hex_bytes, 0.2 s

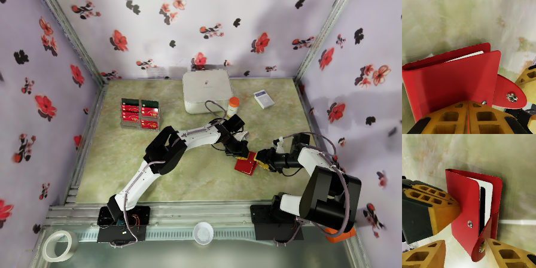R 251 796 326, -65 71 28, 65 70 -29, 33. L 204 825 355, 66 68 -31, 63 -73 -27, 0. Camera 851, 0 86 50, 100 0 0

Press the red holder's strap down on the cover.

8068017FA800800800A7A800800800800800800FFF
